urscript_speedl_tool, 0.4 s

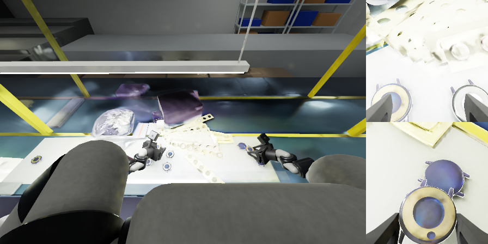R 385 636 390, -45 66 59, 79 0 61, 47. L -132 619 409, 42 58 70, 86 -1 -51, 61. Base. Camera 685, 0 72 70, 100 1 0

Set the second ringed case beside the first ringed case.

speedl(in_tool([0.054, -0.069, -0.014, 0.18, -0.01, -0.17]), a=5) # right
rq_move(135) # right
speedl(in_tool([-0.006, 0.079, -0.008, -0.37, 0.00, 0.23]), a=5) # left
rq_move(80) # left
set_base([0.000, 0.000, 0.000])
